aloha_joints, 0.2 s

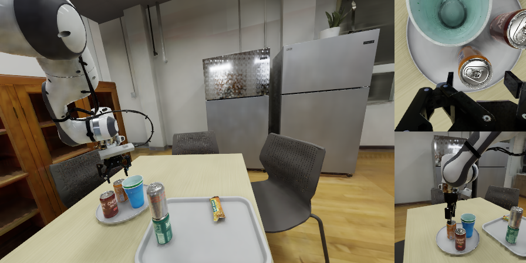R joints 6 41 22 -103 -22 139 -22, 578 293 128, -1 1 -100, -87 49 1, 75. Camera 87 -302 482, 92 30 -24, 29 -95 -10
[0.104, 0.708, 0.388, -1.799, -0.390, 2.422, -0.382, 0.87]

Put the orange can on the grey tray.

[0.123, 0.762, 0.363, -1.774, -0.418, 2.458, -0.356, 0.87]
